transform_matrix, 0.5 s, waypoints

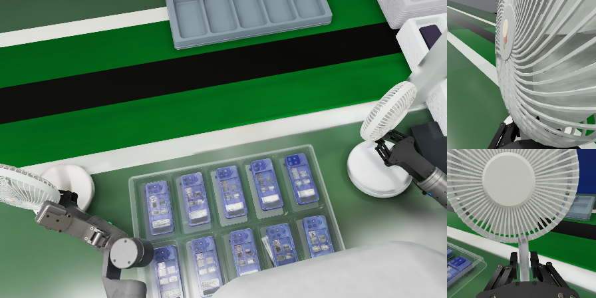R 415 -364 99, 82 56 6, 56 -82 -2, 19. L 404 421 98, 64 75 -15, 77 -62 16, 19. Camera 123 68 887, 38 -7 -92, -18 -98 0
right matrix: -0.036 0.565 0.824 0.415 -0.054 -0.825 0.563 -0.364 0.998 -0.024 0.060 0.099; gripper: 0.019
left matrix: -0.028 0.769 0.639 0.404 0.218 -0.619 0.755 0.421 0.976 0.160 -0.150 0.098; gripper: 0.019

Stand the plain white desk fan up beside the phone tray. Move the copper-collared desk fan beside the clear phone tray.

right matrix: -0.034 0.564 0.825 0.414 -0.054 -0.825 0.562 -0.364 0.998 -0.025 0.058 0.099; gripper: 0.045
left matrix: -0.026 0.768 0.640 0.404 0.213 -0.621 0.754 0.420 0.977 0.156 -0.148 0.098; gripper: 0.044
